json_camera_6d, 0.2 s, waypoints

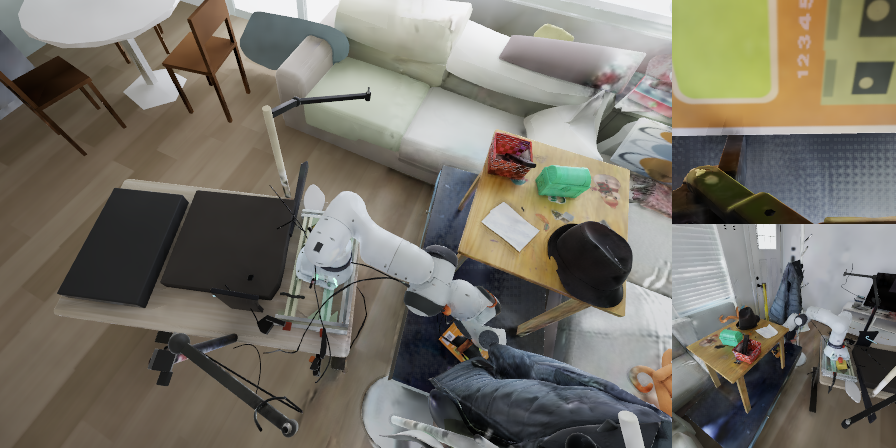R 628 492 1436, 25 24 94, -66 -66 35, 87. Camera 1499, 0 -48 -88
{"arm": {"position": [0.628, 0.492, 1.436], "rotation": [-0.703, 0.712, 0.005, -0.665, -0.659, 0.352], "gripper": 0.087}}

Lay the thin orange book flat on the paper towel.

{"arm": {"position": [0.630, 0.496, 1.433], "rotation": [-0.740, 0.672, 0.021, -0.620, -0.694, 0.366], "gripper": 0.087}}
